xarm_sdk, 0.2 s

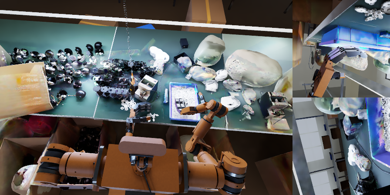R 599 -356 196, 93 -9 34, -23 -90 37, 114, tips -130 -32 146, -227 -162 107, -204 -194 104, -175 -220 94. L 419 -16 135, -14 -98 15, 61 -21 -77, 111, tips -132 43 140, -204 168 110, -179 197 109, -150 222 99. Camera -100 -12 1269, 52 2 -86, 8 -100 2
right.set_servo_cartesian([598.6, -355.6, 195.6, 47.1, -59.8, 123.0])
right.set_gripper_position(850)
right.move_thumb(-129.9, -31.6, 146.3)
right.move_index(-226.7, -161.6, 106.8)
right.move_middle(-204.3, -194.3, 103.9)
right.move_ring(-175.2, -219.8, 93.9)
left.set_servo_cartesian([418.5, -15.7, 134.8, -78.7, 38.7, 178.8])
left.set_gripper_position(780)
left.move_thumb(-132.3, 42.9, 140.4)
left.move_index(-204.4, 167.7, 110.5)
left.move_middle(-178.6, 197.1, 109.3)
left.move_ring(-150.4, 222.3, 98.8)

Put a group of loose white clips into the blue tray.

right.set_servo_cartesian([602.1, -363.7, 185.5, 46.3, -63.9, 124.1])
right.move_thumb(-129.8, -32.4, 145.9)
right.move_middle(-203.8, -193.8, 103.5)
right.move_ring(-174.6, -219.5, 94.3)
left.set_servo_cartesian([420.2, -21.1, 135.9, -78.7, 38.8, 179.4])
left.set_gripper_position(777)
left.move_index(-204.6, 167.7, 110.1)
left.move_middle(-178.5, 196.8, 108.4)
left.move_ring(-150.5, 222.5, 98.7)
